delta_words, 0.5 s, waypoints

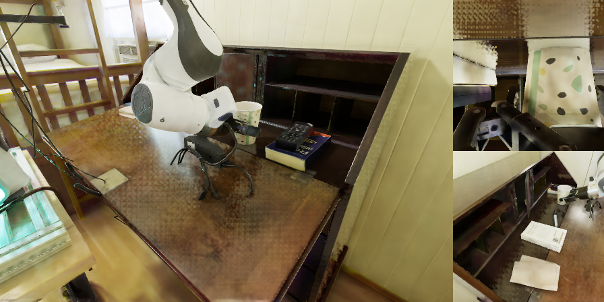R 64 252 619, 64 41 65, -71 0 70, 79. Camera 284, 0 47 88, 100 0 0

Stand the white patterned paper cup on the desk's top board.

R left 8 up 86 near 6 tipaway 0 close 1
